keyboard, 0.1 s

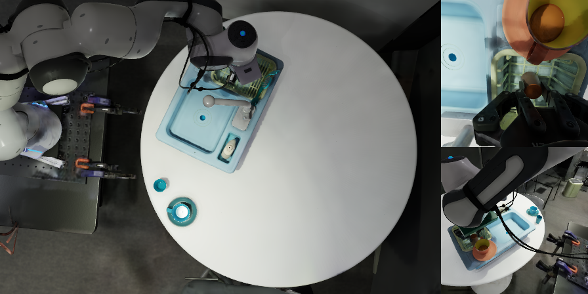R 53 1429 350, 0 100 -1, 38 0 92, 33. Camera 1516, 0 100 7, 100 0 0

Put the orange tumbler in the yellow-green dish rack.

> x28
